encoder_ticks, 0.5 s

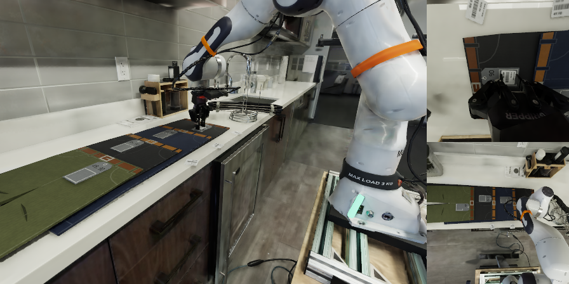R joints 5 32 -16 -101 10 131 -17, 647 -109 222, -3 -1 -100, -1 100 -1, 39. Camera 80 649 523, 50 -78 -37, -83 -55 3
2108,2407,1862,901,2163,3535,1853,39

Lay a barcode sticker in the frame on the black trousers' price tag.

2100,2401,1872,884,2168,3560,1831,28
